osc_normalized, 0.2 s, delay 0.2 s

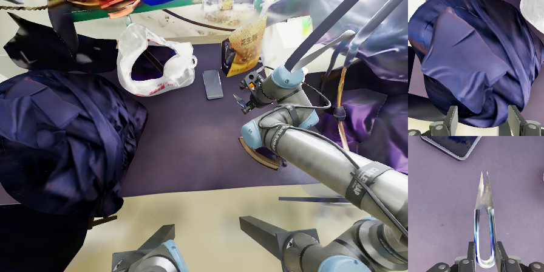R 600 -191 50, 21 7 -97, 59 -81 7, 26. L 494 447 473, 6 18 -98, 17 -97 -17, 60. Camera 255 68 745, 31 -7 -95, -10 -99 4

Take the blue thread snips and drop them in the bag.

[0.033, 0.303, 0.100, 0.109, -0.220, -0.001, 0.99, 0.000, 0.000, 0.000, 0.000, 0.000, 0.000, -0.37]
